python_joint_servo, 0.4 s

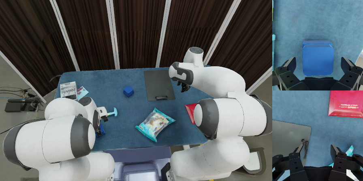R joints -3 -1 -1 -133 0 132 27, 504 -290 209, 0 0 -100, -97 -24 0, 50. L joints 4 -12 1 -175 -4 159 30, 277 271 64, -7 -3 -100, -92 -39 8, 85. Camera -118 39 1098, 56 -2 -83, -3 -100 1
right.servo_j([-0.057, -0.016, -0.022, -2.316, -0.003, 2.299, 0.466])
right.gripper.move(0.050)
left.servo_j([0.063, -0.202, 0.022, -3.048, -0.065, 2.773, 0.524])
left.gripper.move(0.085)

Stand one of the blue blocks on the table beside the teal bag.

left.servo_j([0.046, -0.079, 0.029, -3.026, -0.094, 2.859, 0.549])
